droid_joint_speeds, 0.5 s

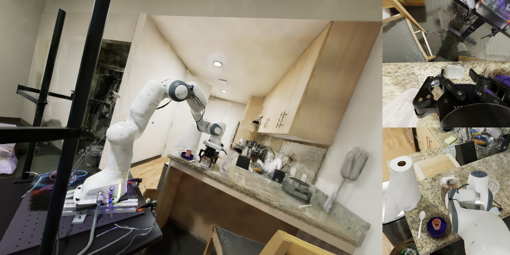R joints -37 16 29 -110 -11 115 -32, 555 -117 29, -16 -2 -99, -46 89 5, 74. Camera -208 -668 344, 68 73 -8, 71 -63 30

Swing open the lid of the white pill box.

[0.39, 0.46, -0.11, 0.67, -0.44, -0.84, 0.27, 0.14]
